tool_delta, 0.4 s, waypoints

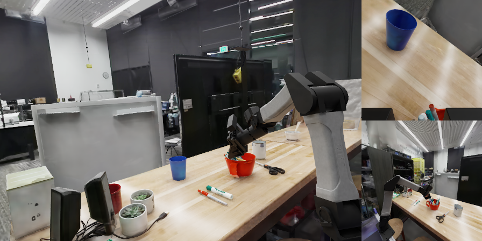R 205 278 858, -71 52 47, 31 -37 88, 16. Camera 381, -1 12 99, 100 7 0

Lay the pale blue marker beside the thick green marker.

R503500499500500500484
